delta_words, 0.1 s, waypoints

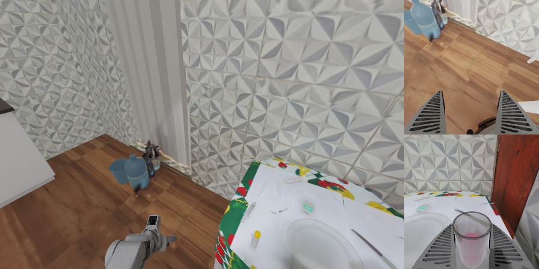R 556 601 122, 53 37 76, 82 -1 -57, 78. L -194 844 396, 2 86 51, 100 -2 -1, 119. Base. Camera 692, 0 54 84, 100 0 0

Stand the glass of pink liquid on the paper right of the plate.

R left 1 down 9 away 1 tipaway 0 close 10 B499500500
